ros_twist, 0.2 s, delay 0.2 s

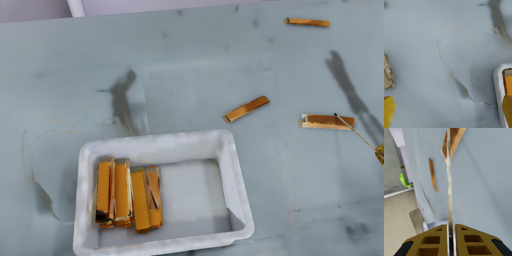R 273 -403 97, 63 62 -48, -43 -23 -87, 3. L 271 349 305, 47 -1 -88, -1 -100 0, 93. Camera -115 -2 703, 60 -2 -80, -2 -100 1

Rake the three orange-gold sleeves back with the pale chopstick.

right_twist: {linear: {x: 0.129, y: -0.035, z: 0.019}, angular: {x: 0.00, y: -0.16, z: -0.19}}
right_gripper: {position: 0.000}
left_twist: {linear: {x: 0.000, y: 0.000, z: 0.000}, angular: {x: 0.00, y: 0.00, z: 0.00}}
left_gripper: {position: 0.093}
